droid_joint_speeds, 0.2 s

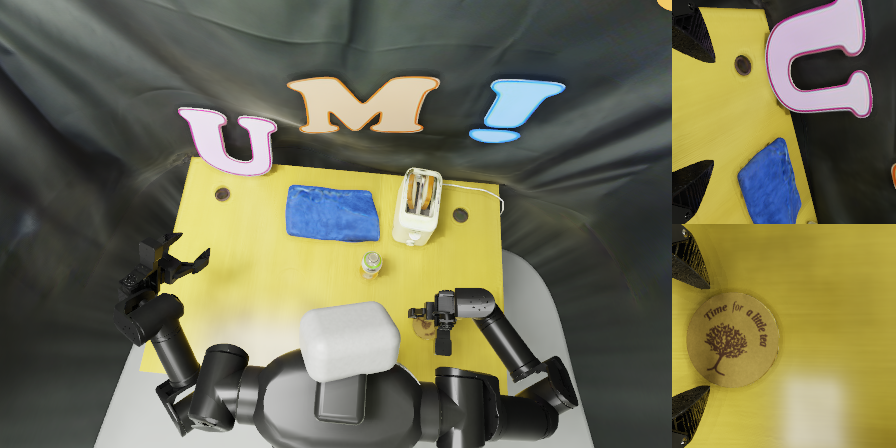R joints -2 -56 26 -109 62 -57 68, 245 -290 4, 0 0 -100, 0 100 0, 92. L joints 12 15 46 -132 -17 54 -80, 381 442 250, 76 -32 -56, -39 -92 -1, 92. Camera 60 15 1384, 34 2 -94, 8 -100 1

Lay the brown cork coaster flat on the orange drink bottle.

[-0.01, 0.03, 0.02, 0.05, 0.06, -0.01, -0.05, 0.00, 0.00, 0.00, 0.00, 0.00, 0.00, 0.00, 0.00, 0.00]
